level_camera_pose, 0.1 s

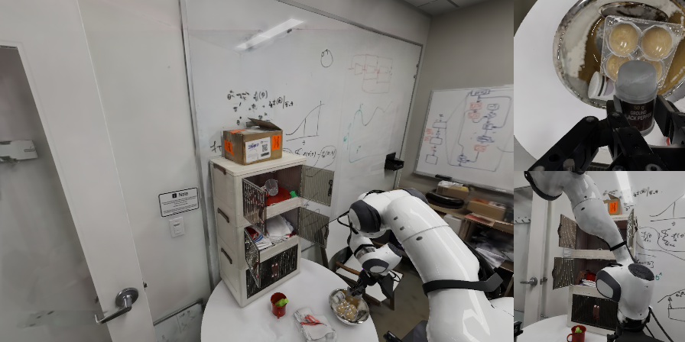R 487 931 816, -31 93 22, -59 0 -81, 34. Camera 1105, -1 31 95, 100 2 0
R622733454469593522441500419034

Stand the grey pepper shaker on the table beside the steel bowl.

R621733453472594519442500418000
